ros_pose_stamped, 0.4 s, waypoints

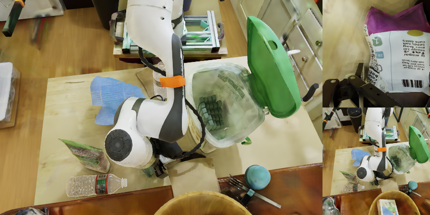R 675 -60 6, -15 25 -96, 87 49 -1, 85. Camera 881 -47 822, -45 0 -89, 1 100 -1
pose: {position: {x: 0.6746, y: -0.0602, z: 0.0056}, orientation: {x: -0.500, y: -0.853, z: -0.068, w: 0.130}}
gripper: {position: 0.0845}

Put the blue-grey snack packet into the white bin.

pose: {position: {x: 0.6737, y: -0.0568, z: 0.0058}, orientation: {x: -0.487, y: -0.860, z: -0.076, w: 0.132}}
gripper: {position: 0.0849}
